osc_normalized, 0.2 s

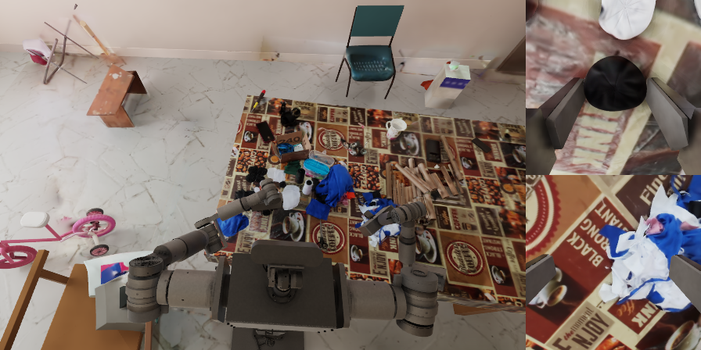R 373 -418 130, 28 0 -96, 62 -76 18, 80. L 454 53 12, 0 -1 -100, 18 -98 1, 42. Camera -121 45 1331, 52 3 -86, 6 -100 0

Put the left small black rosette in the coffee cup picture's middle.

[0.000, 0.000, 0.000, 0.000, 0.000, 0.000, -1.00, 0.000, 0.000, 0.000, 0.000, 0.000, 0.000, 0.22]
